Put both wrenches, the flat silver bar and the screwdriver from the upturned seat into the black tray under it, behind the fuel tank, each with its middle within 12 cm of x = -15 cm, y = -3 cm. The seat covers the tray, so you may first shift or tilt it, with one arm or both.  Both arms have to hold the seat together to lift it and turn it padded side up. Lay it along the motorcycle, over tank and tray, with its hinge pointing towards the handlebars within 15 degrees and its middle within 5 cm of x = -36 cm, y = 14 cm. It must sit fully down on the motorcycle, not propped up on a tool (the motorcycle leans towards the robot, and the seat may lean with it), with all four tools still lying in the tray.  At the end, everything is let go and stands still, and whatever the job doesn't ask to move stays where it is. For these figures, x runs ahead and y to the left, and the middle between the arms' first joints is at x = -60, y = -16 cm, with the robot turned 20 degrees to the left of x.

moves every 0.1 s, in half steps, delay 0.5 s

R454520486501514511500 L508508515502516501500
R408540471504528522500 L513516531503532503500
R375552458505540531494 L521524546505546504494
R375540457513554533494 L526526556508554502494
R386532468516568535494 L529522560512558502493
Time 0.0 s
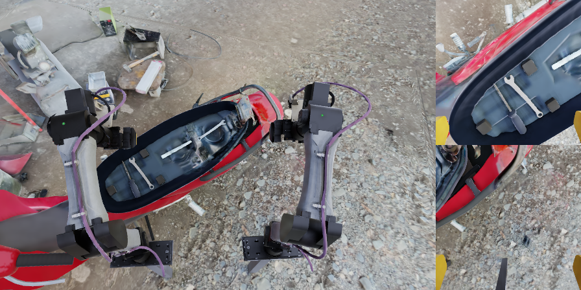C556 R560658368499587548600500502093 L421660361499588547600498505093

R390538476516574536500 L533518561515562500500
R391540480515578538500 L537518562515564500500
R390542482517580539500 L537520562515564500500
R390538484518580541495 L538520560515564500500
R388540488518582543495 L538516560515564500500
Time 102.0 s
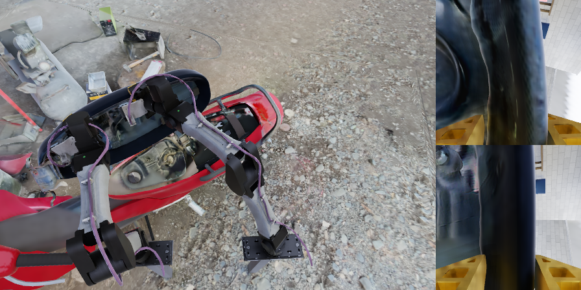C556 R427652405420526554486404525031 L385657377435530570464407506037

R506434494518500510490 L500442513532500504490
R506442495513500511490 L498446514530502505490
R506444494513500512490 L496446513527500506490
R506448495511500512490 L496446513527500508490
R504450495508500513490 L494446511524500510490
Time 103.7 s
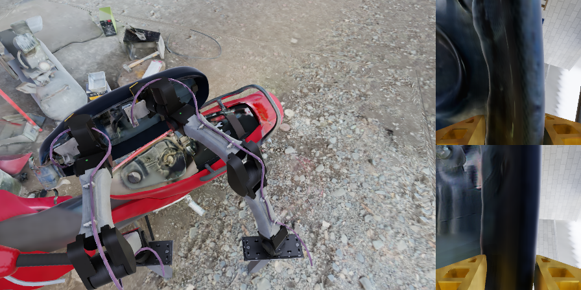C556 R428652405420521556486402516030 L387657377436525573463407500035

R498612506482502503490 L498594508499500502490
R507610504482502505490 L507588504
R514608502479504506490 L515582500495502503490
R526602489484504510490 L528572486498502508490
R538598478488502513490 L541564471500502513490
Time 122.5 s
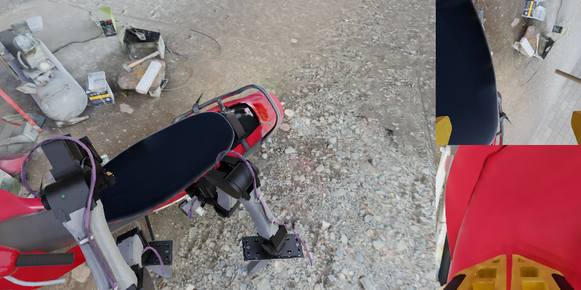C556 R468746357428554543455416529000 L416650339474568569456428554089

R492478506503500505500
R485456514507500511500
R478434523512502514500
R468412528517502520500
R462396534520502523500
R459390537519502525500
R460392540519502525500
R450370547526502531500
R441346555532502539500
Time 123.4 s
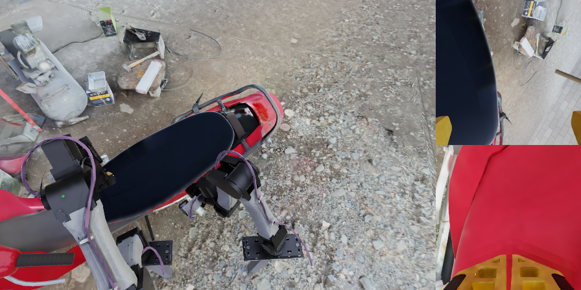C556 R468745357428554544455416529000 L416650339474568569456428554089

R430324562538502546500
R430324564540502546500
R430324564541502549500
R427324565541502551500
R427324565543502551500
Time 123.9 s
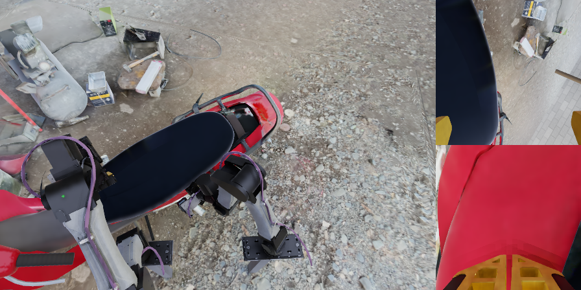C556 R468742358428554544454416529000 L416650339474568569456428554089

R427324565543502551500
R427324565543502551500
R427322565543502551500
R427322565543502551500
R439352554536502545500
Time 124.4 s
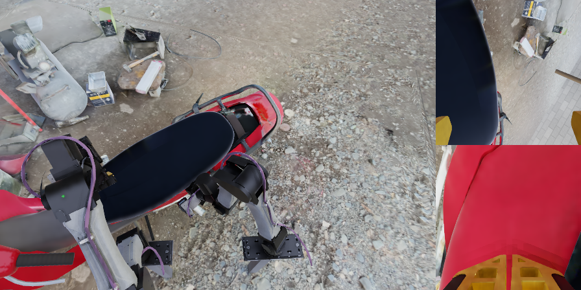C556 R468742358430556543453417531000 L416650339474568569456428554089

R449382541532500539500
R459412529525500533500
R471440518521500527500
R481470507516498522500
R494498498510498516500
R515510480504498508500
R535520461496498499500
R558496449496498499514
R565472445499498502507
R567424460501498503520
R555378484506498506514
R540362506506498506533
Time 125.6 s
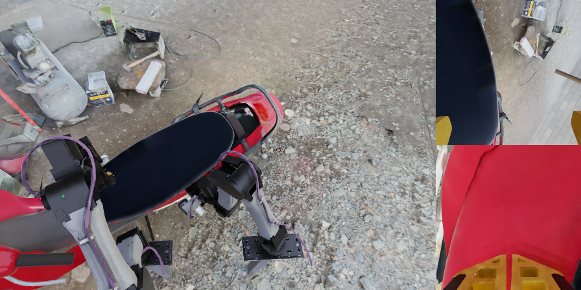C556 R470745357428554544454416529000 L416650339474568569456428554089

R544392499495496496524
R552440483481492481536
R551458476475490473524
R532476477477488478512
R519494474481488486500
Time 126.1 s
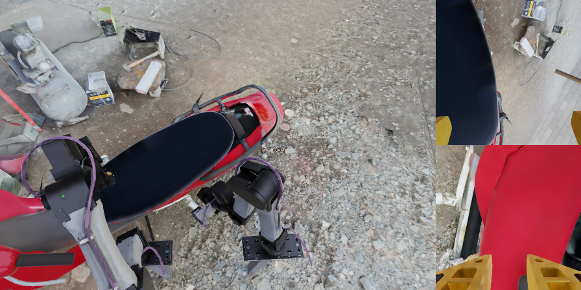C556 R484735349431556545453417530028 L416650339474568569456428554089

R509516471484488491500
R503510478489490496500
R495494488495492503500
R494488492499494504500
R493484496501494504500
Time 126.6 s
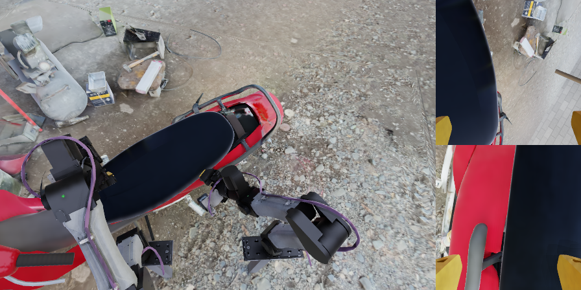C556 R491718352434559546450419532069 L416650339474568569456428554089

R492482500503496505500
R492482504505498506500
R494486505
R496490505
R496492505
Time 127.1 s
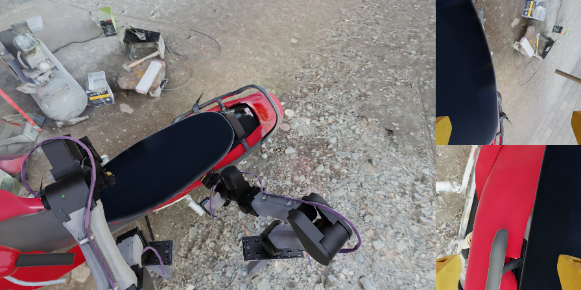C556 R493722349436566540445425536069 L416650339474568569456428554089

R496494505
R497496503
R499496504
R499496504
R499496504
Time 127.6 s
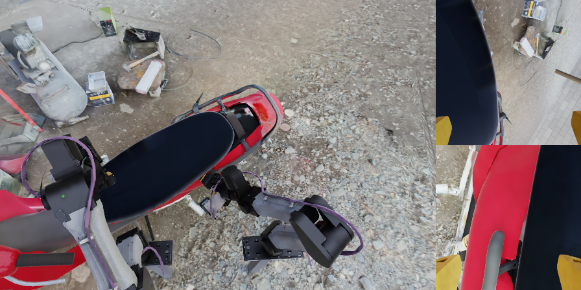C556 R492720348434564539446423535069 L416650339474568569456428554089

R499496504
R499496504
R499498504
R499498502
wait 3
R482512492503484509500
R462522486506468521500
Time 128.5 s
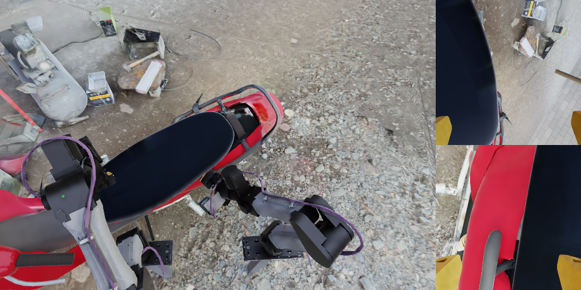C556 R492719349434563540446423534069 L416650339474568569456428554089

R449536476507452530500
R445546462509444532500
R440534456513440538500
R434516456518436543500
R454496465516452536500
R472480475512468527500
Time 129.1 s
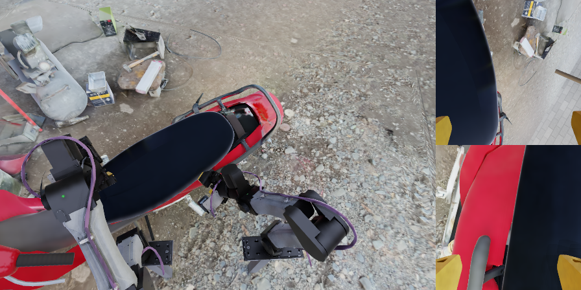C556 R489720350428558537449419528069 L416650339474568569456428554089

R484468484513482519500
R492484487505490510500
R498500485499492504500
R503508484496494501500
R505512485494496498500
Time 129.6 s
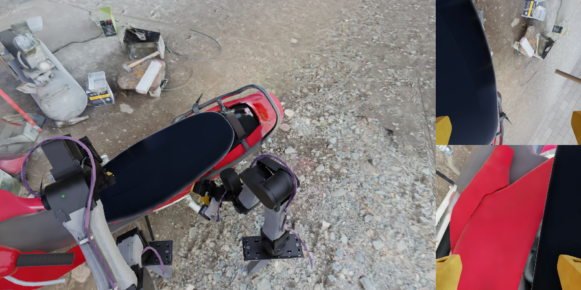C556 R480730345411544514457410512069 L416650339474568569456428554089

R506516489495498496500
R507516490495500496500
R507514492495500496500
R506510494
R504506495
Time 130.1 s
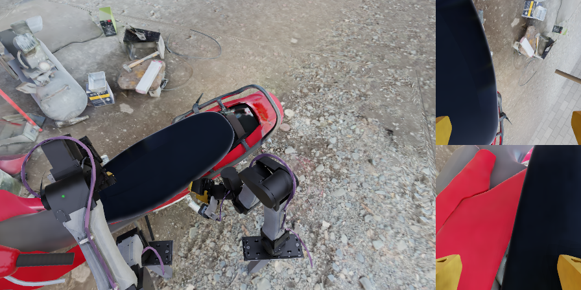C556 R477725345407536511464407504069 L416650339474568569456428554089

R503506497
R503504497
R503504499
hold
hold
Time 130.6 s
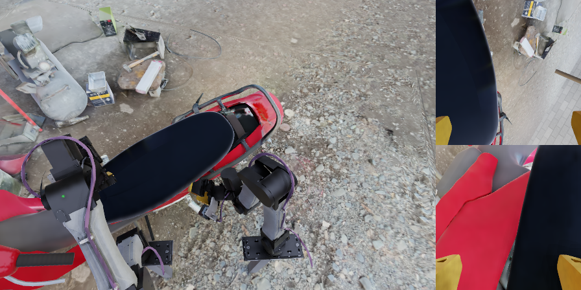C556 R478726344408537510463407505069 L416650339474568569456428554089

hold
R505498512498514499477
R512494523498528499477
R514490534500540500465
R515480547502548501476
R507470557505552504471
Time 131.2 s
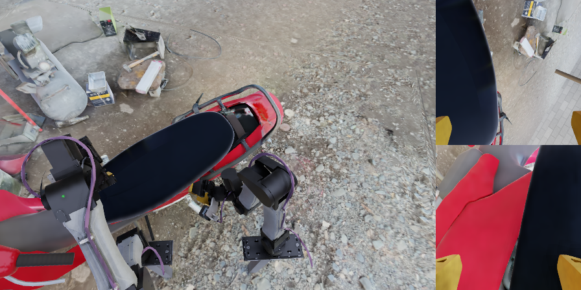C556 R478726343408537510463407505069 L416650339474568569456428554089

R505462564509554505482
R494460565510542507486
R485462562510530507500
R480458557512522510500
R475454553513516512500
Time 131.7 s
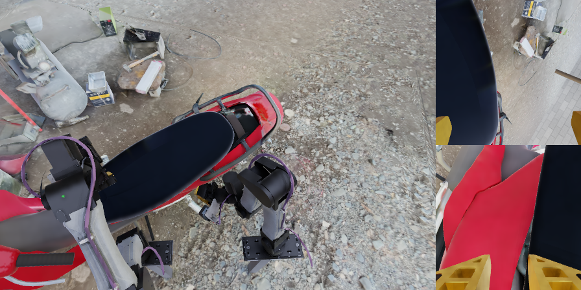C556 R481729345412542521461409515019 L416650339474568569456428554089

R477460545512512510500
R479462541512510510500
R479462541512510510500
R479464541512510510500
R483470534508510509500
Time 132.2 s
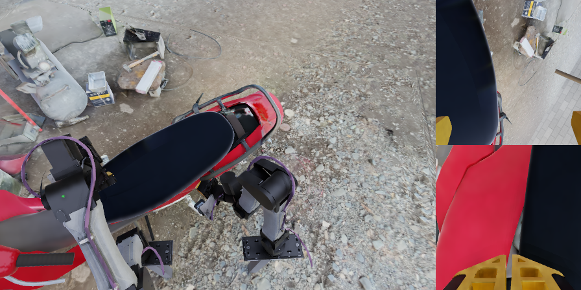C556 R481727352417541536463409519000 L416650339474568569456428554089

R485472533508510507500
R485472533508510507500
R485472533508510507500
R485472533508510507500
R485472533508510507500
